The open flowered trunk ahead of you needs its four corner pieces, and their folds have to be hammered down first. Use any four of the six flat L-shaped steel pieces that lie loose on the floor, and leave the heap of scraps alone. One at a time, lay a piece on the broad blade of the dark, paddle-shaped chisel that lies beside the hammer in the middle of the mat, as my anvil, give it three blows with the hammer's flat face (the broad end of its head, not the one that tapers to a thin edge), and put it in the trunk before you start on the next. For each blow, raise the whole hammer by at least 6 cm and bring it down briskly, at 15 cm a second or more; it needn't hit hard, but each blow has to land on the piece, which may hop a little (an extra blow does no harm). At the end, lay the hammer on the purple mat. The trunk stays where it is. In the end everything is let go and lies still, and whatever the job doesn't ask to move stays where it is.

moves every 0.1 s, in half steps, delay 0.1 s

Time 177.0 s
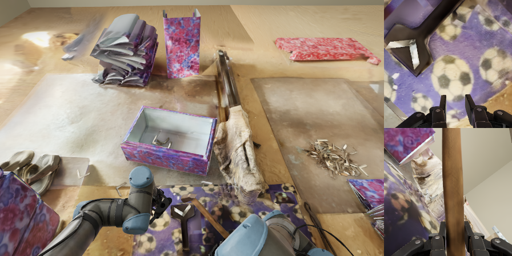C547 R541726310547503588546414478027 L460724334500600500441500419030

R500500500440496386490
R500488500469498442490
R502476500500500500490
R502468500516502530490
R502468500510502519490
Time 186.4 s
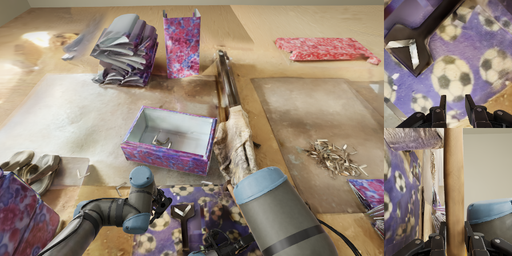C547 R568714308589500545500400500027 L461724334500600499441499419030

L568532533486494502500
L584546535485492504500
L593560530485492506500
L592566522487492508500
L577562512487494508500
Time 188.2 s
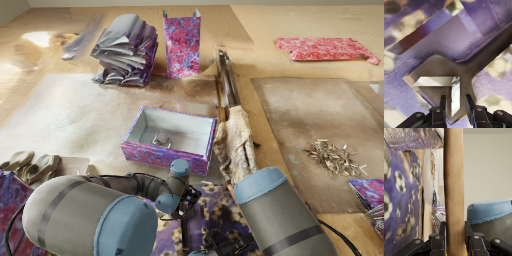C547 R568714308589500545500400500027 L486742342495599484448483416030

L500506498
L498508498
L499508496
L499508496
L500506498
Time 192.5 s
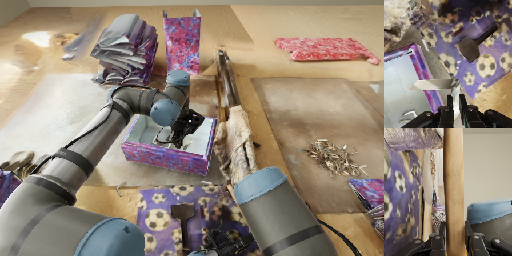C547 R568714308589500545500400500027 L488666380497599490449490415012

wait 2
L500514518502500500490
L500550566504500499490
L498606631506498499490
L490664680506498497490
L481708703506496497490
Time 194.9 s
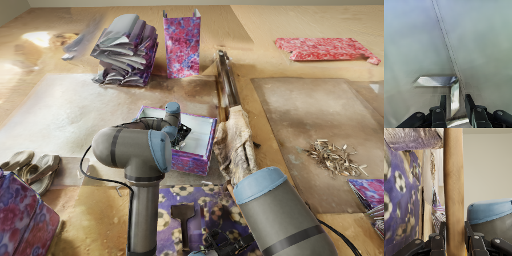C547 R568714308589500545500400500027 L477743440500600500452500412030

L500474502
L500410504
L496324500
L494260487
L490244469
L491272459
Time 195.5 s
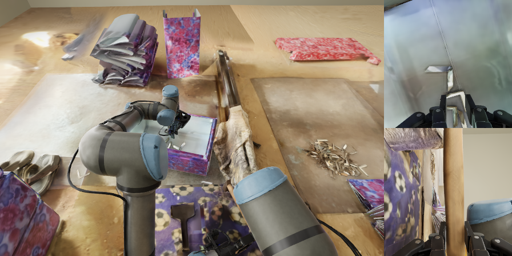C547 R568714308589500545500400500027 L476711438500600499452499412030

L493342463
L498426482
L500480496
hold
hold
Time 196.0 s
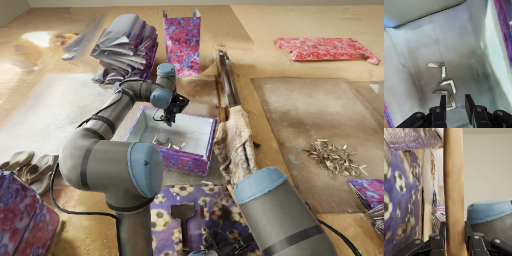C547 R568714308589500545500400500027 L475686432500600500452500412030

hold
R487508510494484497490
R456528531483450492490
R422546543473420487490
R421542535475426487490
R454522514489460493490
R488506502496490498490
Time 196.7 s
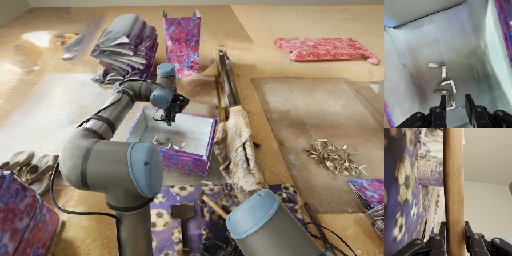C547 R556721314564503577490401512027 L475686433500600500452500412030

hold
hold
hold
hold
R503506506488502513490
R511512511477504523490
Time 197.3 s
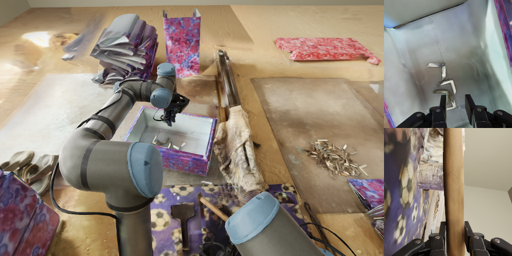C547 R556722315562505578491401514027 L475686433500600500452500412030

R516518516468506530490
R516520516468506530490
R516518516468506530490
R516514516468506530490
R516512516468506530490
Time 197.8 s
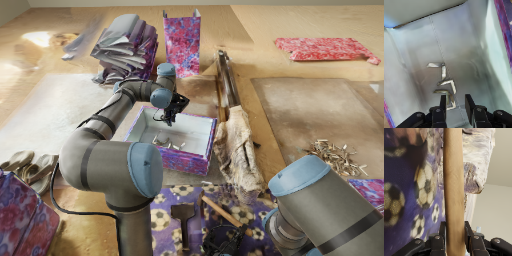C547 R560726318560540569516409539027 L475686433500600500452500412030

R516510518468504530490
R518512516468504530490
R516512516468504530490
R516514516468504530490
R516514516468504530490
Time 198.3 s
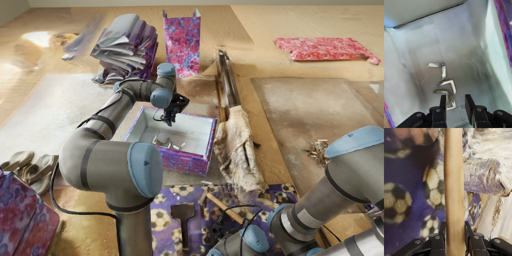C547 R563728322551567554536426557027 L475686433500600500452500412030

R516518516468504530490
R516520514468504530490
R514522514470502531490
R515522512470502531490
R511524511475500525490
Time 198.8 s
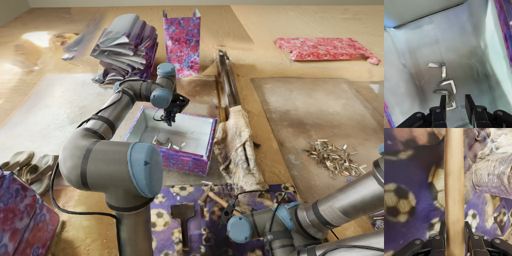C547 R567732325532589533553454571027 L475686433500600500452500412030

R509526509477500521490
R505518505486500512490
R506518503489500511490
R505518505489500511490
R505520505487500510490
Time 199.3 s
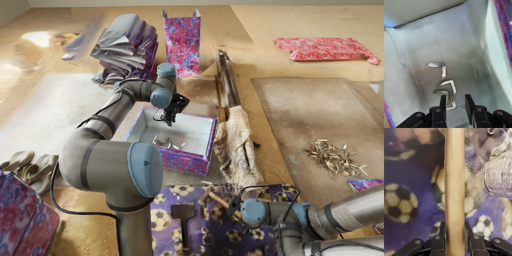C547 R568737327519596520559472576027 L475686433500600500452500412030

R505518505489500511490
R504518502489500509490
R504518502489500511490
R504514502491500509490
R504512502493500509490
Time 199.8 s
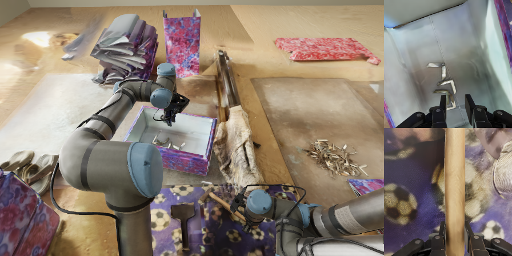C547 R569741328511599510561485578027 L475686433500600500452500412030

R504512502493500507490
R504512502493500505490
R502510502493500505490
R502508502495500505490
R502508500495500505490
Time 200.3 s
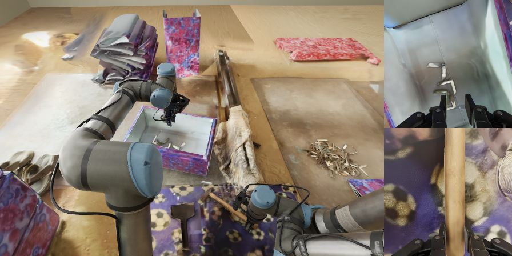C547 R570744328506600505561492579027 L475686433500600500452500412030

R502506500
R502506500496500501490
R502506500
R500508500498500502490
R500506500
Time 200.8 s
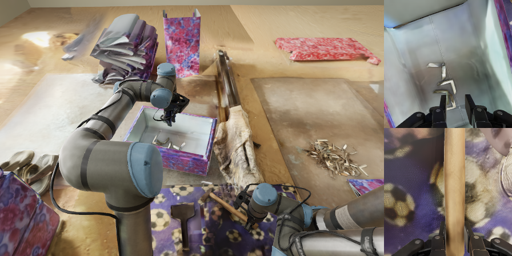C547 R570745328504600502562496579027 L475686433500600500452500412030

R500506500498500504490
R502506500
R502506500
R502506502498500502490
R502506500
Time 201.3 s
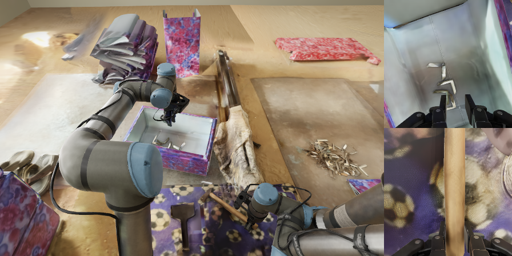C547 R570746328502600501562498579027 L475686433500600500452500412030

R500506500
R498506500500500502490
R500504500
hold
hold
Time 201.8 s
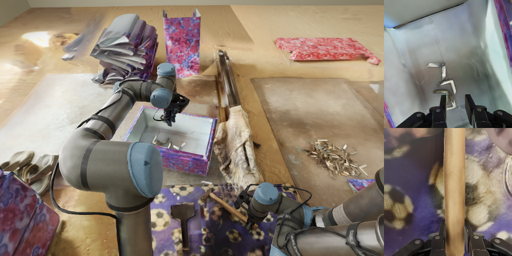C547 R570747328500600500562500578027 L475686433500600500452500412030

hold
hold
R502502500500498500533
R500500500500498500533
R500500500500500500533
R498500500500500500523
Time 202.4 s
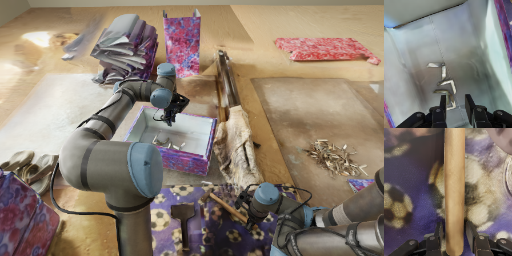C547 R570747328500600500561500579044 L475686433500600500452500412030

R498500502500500500509
hold
hold
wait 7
R500490500
R500478500
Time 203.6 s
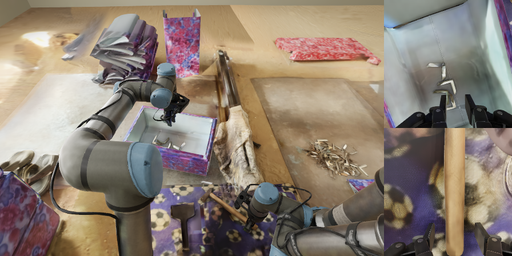C547 R570747328501600500562500579060 L475686433500600500452500412030

R500470500
R500468500
R500468500
R500468500
R500482500
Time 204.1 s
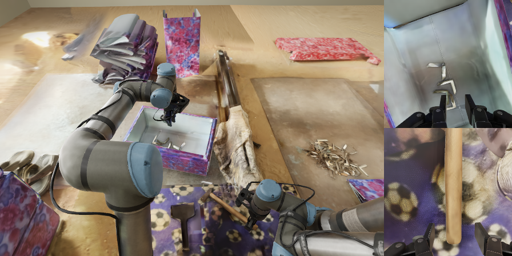C547 R570741328500600500562500579060 L475686433500600500452500412030

R500492500
hold
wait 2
R496492503
R487468508
R480434514
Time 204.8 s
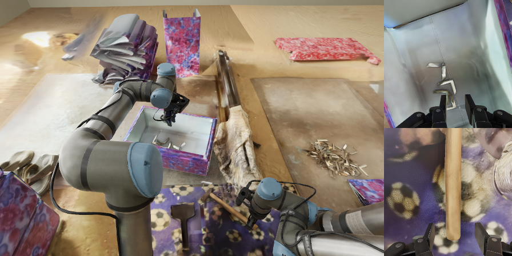C547 R570738329500600500562500579060 L475686433500600500452500412030

R480406514
R489394511
R498402504
R502430500
R502466498
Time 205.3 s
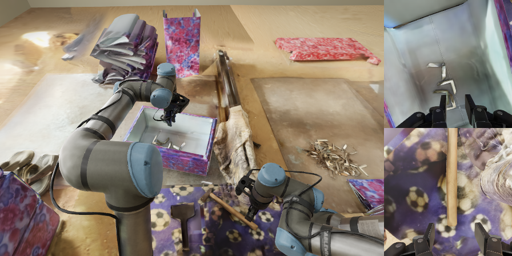C547 R567716331500600500562500579060 L475686433500600500452500412030

R500492500
hold
hold
hold
hold
